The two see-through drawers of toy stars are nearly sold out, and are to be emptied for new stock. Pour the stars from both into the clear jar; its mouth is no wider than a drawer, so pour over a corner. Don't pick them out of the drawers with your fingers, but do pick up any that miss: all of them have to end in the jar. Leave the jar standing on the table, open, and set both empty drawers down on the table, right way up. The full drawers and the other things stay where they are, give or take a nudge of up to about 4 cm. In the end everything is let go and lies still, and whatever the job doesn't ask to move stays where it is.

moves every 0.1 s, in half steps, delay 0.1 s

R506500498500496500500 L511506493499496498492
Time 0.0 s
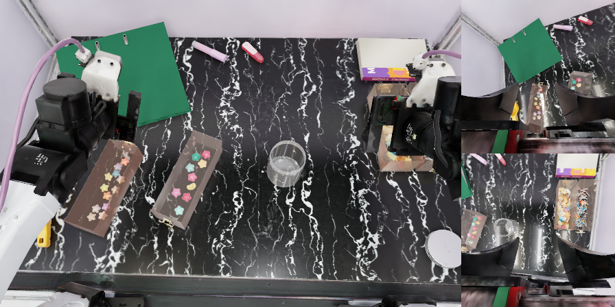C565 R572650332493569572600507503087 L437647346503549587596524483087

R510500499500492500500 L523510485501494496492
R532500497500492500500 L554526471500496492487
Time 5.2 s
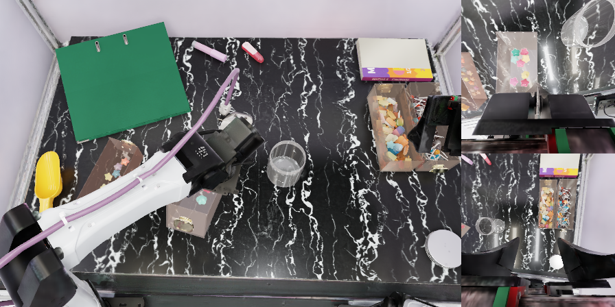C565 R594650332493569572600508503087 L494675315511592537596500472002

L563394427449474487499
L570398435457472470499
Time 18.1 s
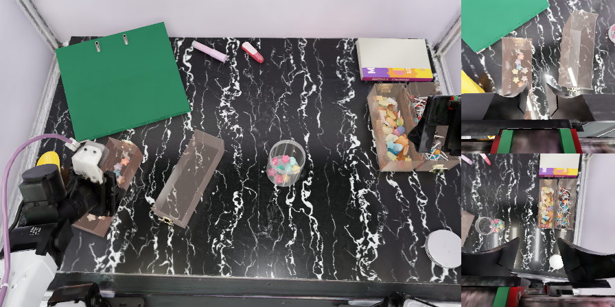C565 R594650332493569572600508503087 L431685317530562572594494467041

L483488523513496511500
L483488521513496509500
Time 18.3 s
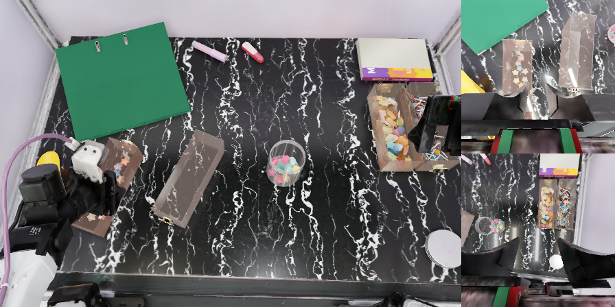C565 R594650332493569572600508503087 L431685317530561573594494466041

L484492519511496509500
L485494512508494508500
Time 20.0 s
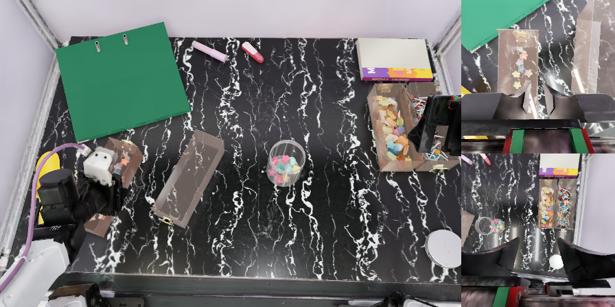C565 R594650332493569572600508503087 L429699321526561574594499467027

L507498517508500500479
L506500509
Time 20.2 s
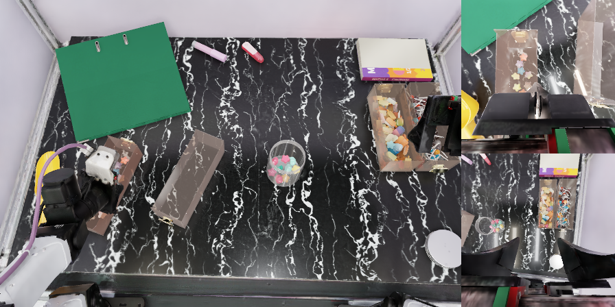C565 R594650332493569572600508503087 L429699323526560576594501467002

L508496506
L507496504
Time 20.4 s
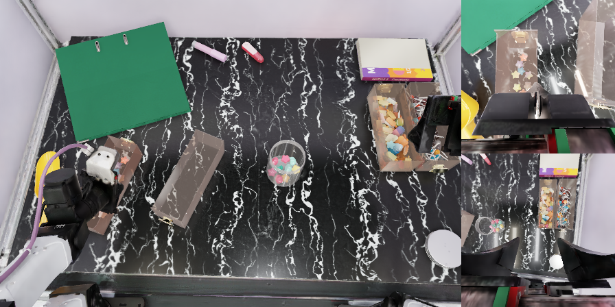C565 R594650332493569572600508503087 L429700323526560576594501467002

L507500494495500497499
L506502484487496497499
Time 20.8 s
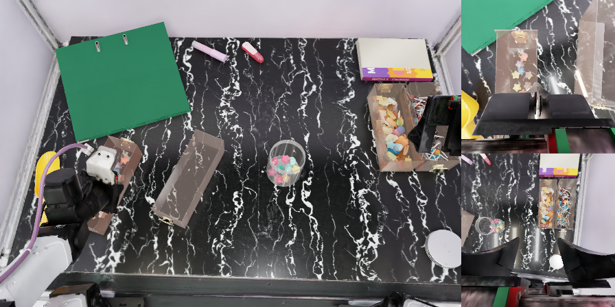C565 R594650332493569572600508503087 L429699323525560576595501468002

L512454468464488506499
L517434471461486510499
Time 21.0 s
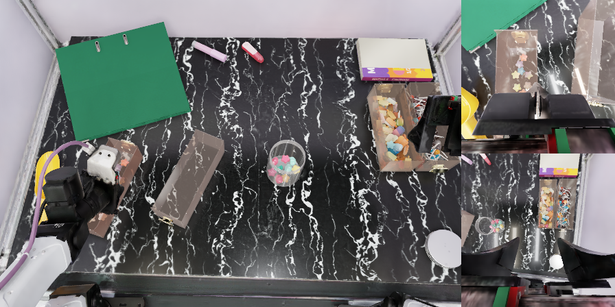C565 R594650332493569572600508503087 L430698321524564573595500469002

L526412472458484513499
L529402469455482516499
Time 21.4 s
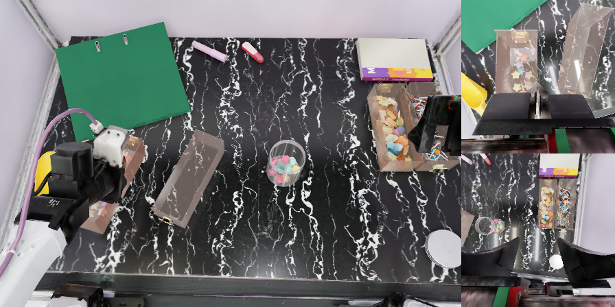C565 R594650332493569572600508503087 L436685321519574565596501470002

L542420443435476522499
L547418437435476522499
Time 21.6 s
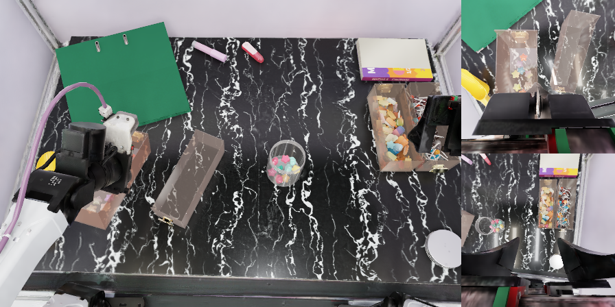C565 R594650332493569572600508503087 L442675321515582555596501472002

L562416438438474517499
L572416437441472512499
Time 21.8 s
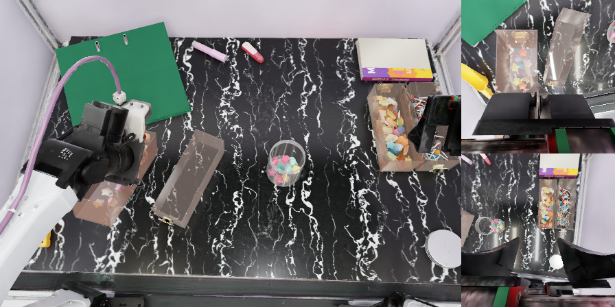C565 R594650332493569572600508503087 L449669320511589544597500474002

L595422439447472502499
L615426442450470493499
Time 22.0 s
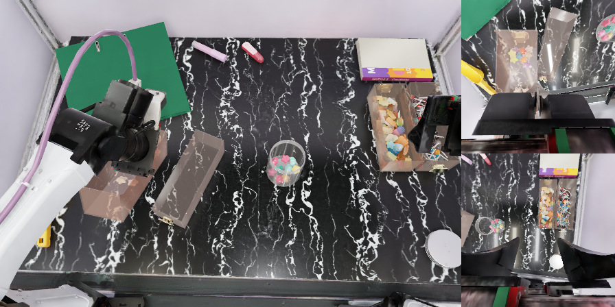C565 R594650332493569572600508503087 L457662319509593535598498478002

L632434445457470479499
L645438448464468466499
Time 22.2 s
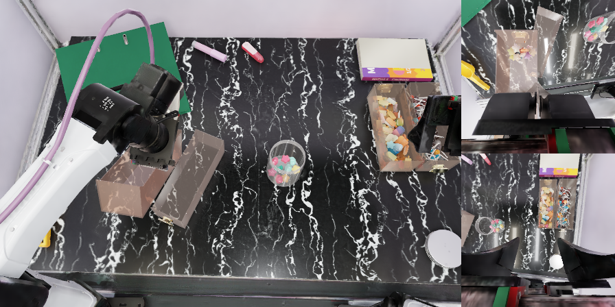C565 R594650332493569572600508503087 L468657319510596528598495483002

L647446452467466455499
L648448458471466448499
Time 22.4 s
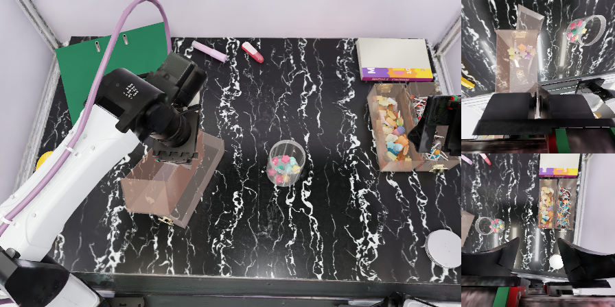C565 R594650332493569572600508503087 L480653317517596523598485489002

L649452468474466441499
L656454480477468438499
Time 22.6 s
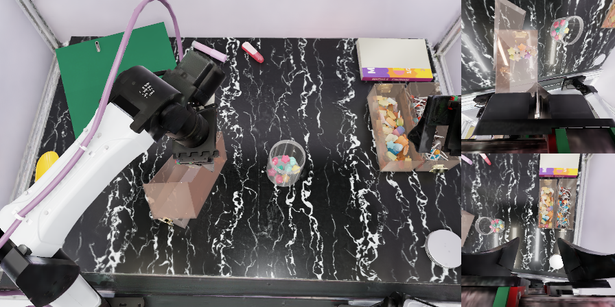C565 R594650332493569572600508503087 L490651315527594519596474497002

L669454489480470435499
L679456497482472434499
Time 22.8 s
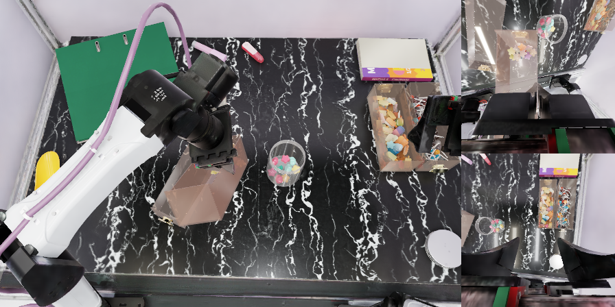C565 R594650332493569572600508503087 L500650314537591517592462505002

L678464497483476438499
L672470499482480443499
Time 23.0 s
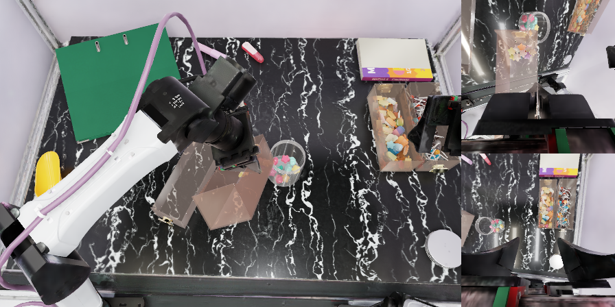C565 R594650332493569572600508503087 L513649313548586517586450512002

L649478501485484452499
L631484500485488461499
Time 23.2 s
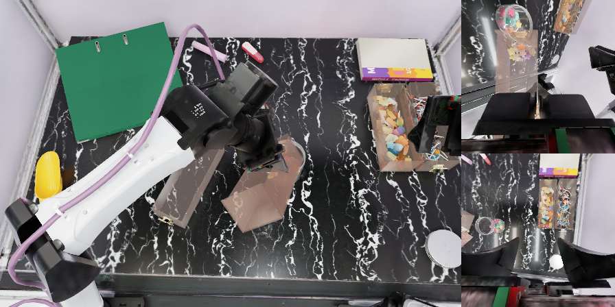C565 R594650332493569572600508503087 L525648313557580517579441517002

L599484500487492468499
L577476500491496474499
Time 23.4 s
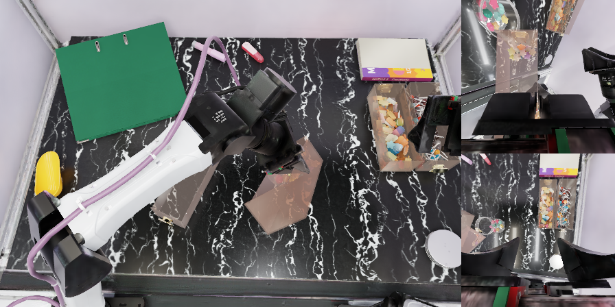C565 R594650332493569572600508503087 L533651314561577516574437522002

L551464498496498478499
L532456497499500482499
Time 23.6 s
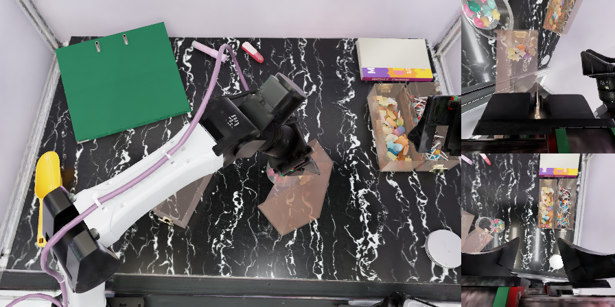C565 R594650332493569572600508503087 L538653314563576515572435525002

L524452496502502483499
L519454495500502485499
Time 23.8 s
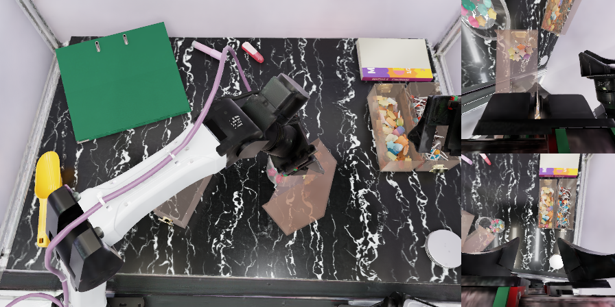C565 R594650332493569572600508503087 L539653314564575516571434526002

L517456493501504487499
L514458492501504487499
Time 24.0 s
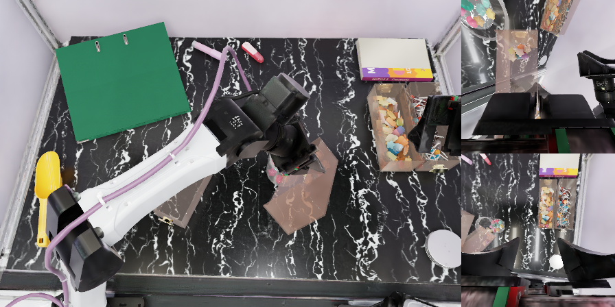C565 R594650332493569572600508503087 L539652315565574516570433526002

L512464492501504489499
L506480492500502494499
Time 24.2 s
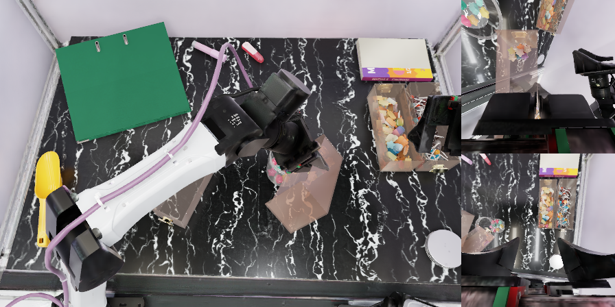C565 R594650332493569572600508503087 L541649315567572516568431525002

L502490493
L499490498
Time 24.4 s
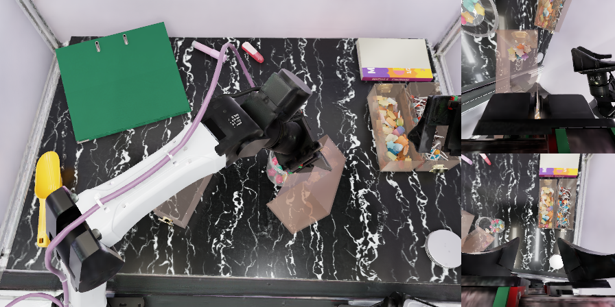C565 R594650332493569572600508503087 L541649314568572515567430525002

L498492501
L498492501
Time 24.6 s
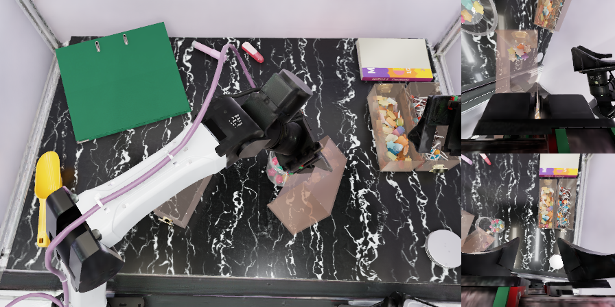C565 R594650332493569572600508503087 L542648313569571515567430525002

L498492501
L498494501
L496494501
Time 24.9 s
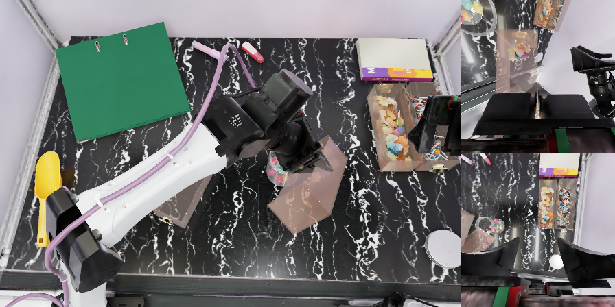C565 R594650332493569572600508503087 L542648314569571515567430525002

L496494501
L496494499
L496496499
L496496501
hold
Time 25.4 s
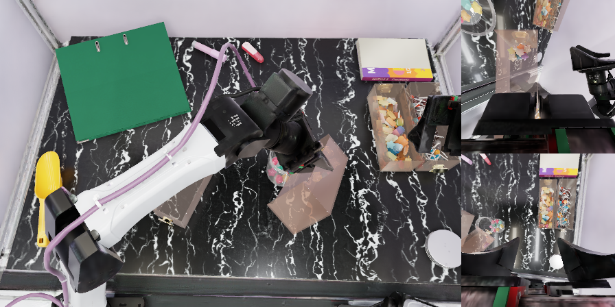C565 R594650332493569572600508503087 L542647313569571515567429524002

L498506501
L499508502
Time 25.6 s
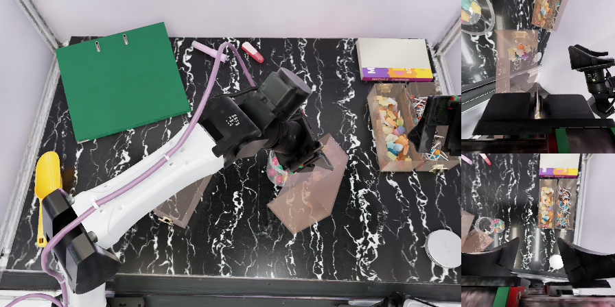C565 R594650332493569572600508503087 L541646313570570516566429524002

L499508502
L498508501
L499508502
L501504496491504498499
L501500489483508492499
L494504500469510486499
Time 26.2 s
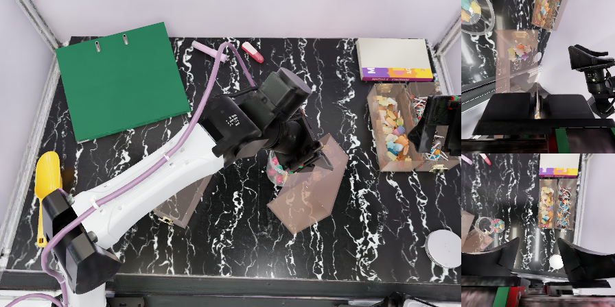C565 R594650332493569572600508503087 L541646313570570516566429524002

L486508508458512482499
L477516529449510481499
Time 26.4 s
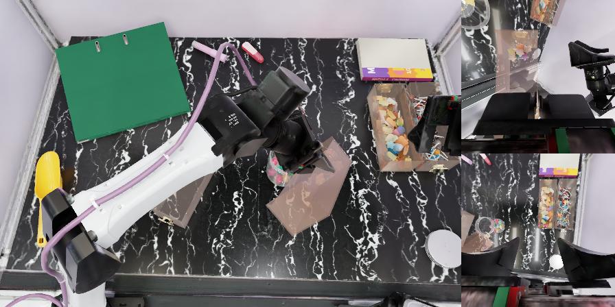C565 R594650332493569572600508503087 L541645312573568510564428526002

L476524540447512481499
L484534533447514481499
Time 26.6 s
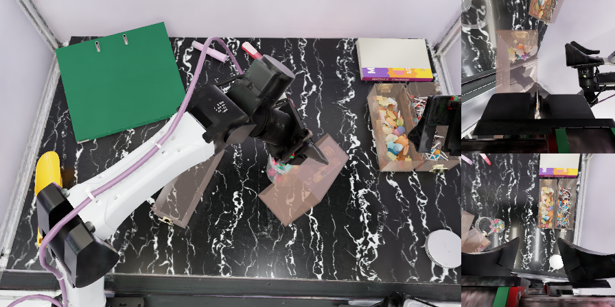C565 R594650332493569572600508503087 L538644316576565504560427533002

L491532527450514483499
L495514518455514481499
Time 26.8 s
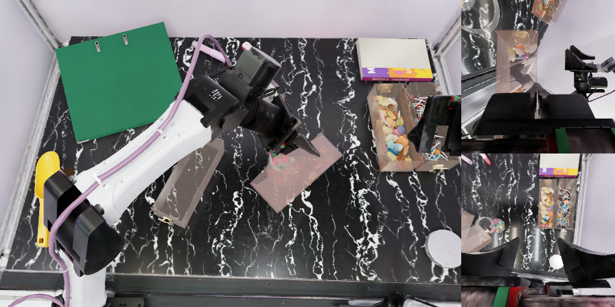C565 R594650332493569572600508503087 L536648321578563496559430540002

L496498516461514479499
L495490512464514481499
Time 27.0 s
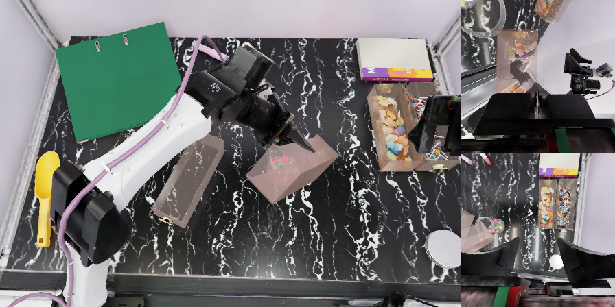C565 R594650332493569572600508503087 L535650323580560491557431546002

L495494512464514483499
L492502510463512485499
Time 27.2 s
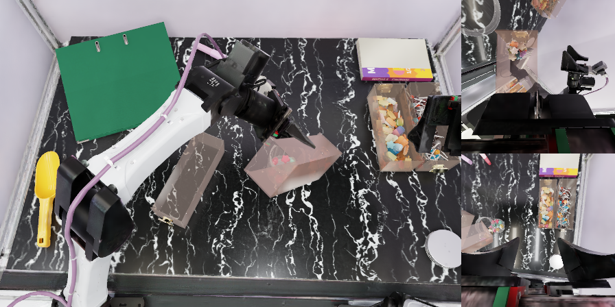C565 R594650332493569572600508503087 L535648325582555486554431547002

L487506512461512488499
L486508510459510488499
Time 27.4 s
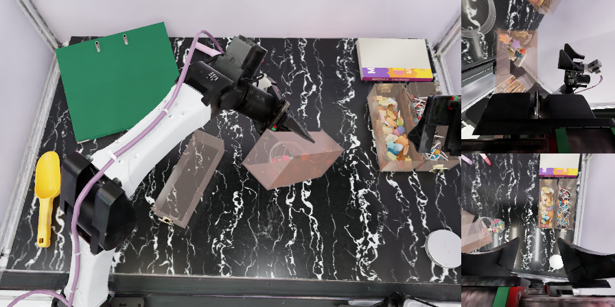C565 R594650332493569572600508503087 L535648327584551483552431550002

L487506512461510486499
L486504510461510486499
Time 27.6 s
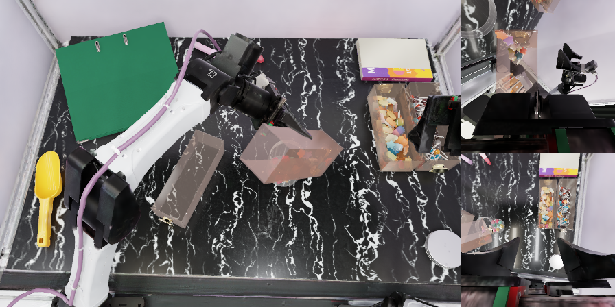C565 R594650332493569572600508503087 L534648328585549480551432552002

L486502510462510483499
L485500514462510481499
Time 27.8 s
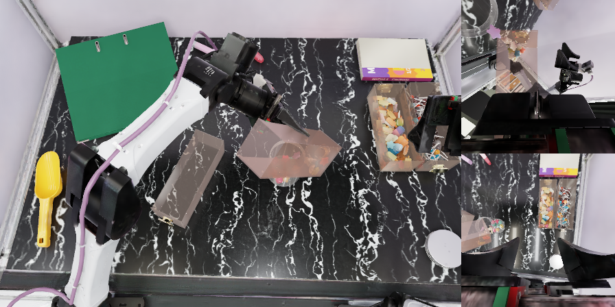C565 R594650332493569572600508503087 L533648330586545477549434556002

L483500515461510479499
L482502519461510478499
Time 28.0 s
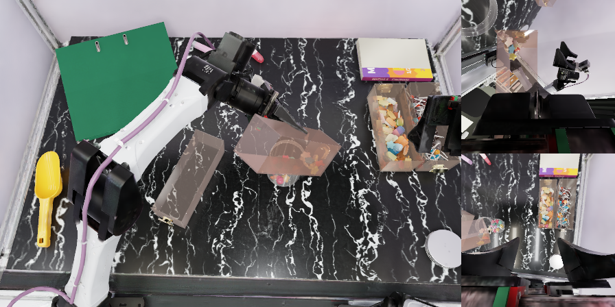C565 R594650332493569572600508503087 L532648331588540474548435559002

L481506522461508478499
L481512520462508481499
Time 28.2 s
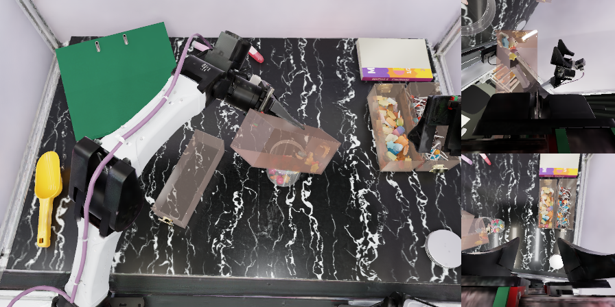C565 R594650332493569572600508503087 L531648333589535472545436562002

L479522516461508486499
L486526508466508491499
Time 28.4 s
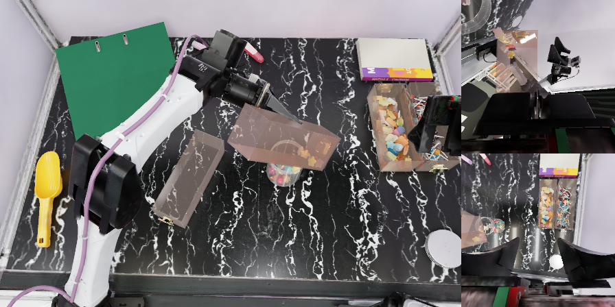C565 R594650332493569572600508503087 L530647335591530470542437565002

L490528503469508494499
L493526496474508497499
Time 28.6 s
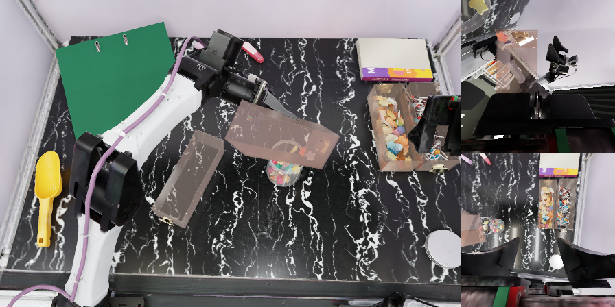C565 R594650332493569572600508503087 L529647337591527469541438567002

L495522495479508498499
L495524495479508498499
